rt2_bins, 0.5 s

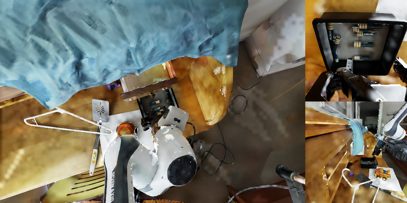R 571 -141 115, 41 13 -90, -33 94 -1, 63. Camera 544 -123 773, 10 0 -99, 0 -100 0

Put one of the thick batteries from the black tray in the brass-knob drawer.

0 132 128 112 129 130 128 59
